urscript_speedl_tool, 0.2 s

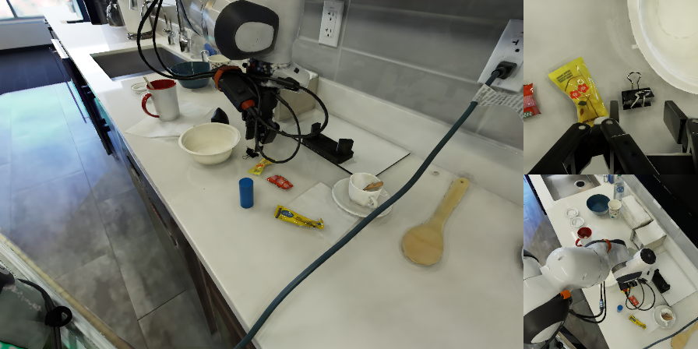R -19 349 553, -17 98 8, -49 -16 86, 43. Camera 393, 0 64 77, 100 0 0

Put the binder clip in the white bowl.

speedl(in_tool([-0.002, -0.004, 0.030, 0.00, 0.00, 0.00]), a=5)
rq_move(123)
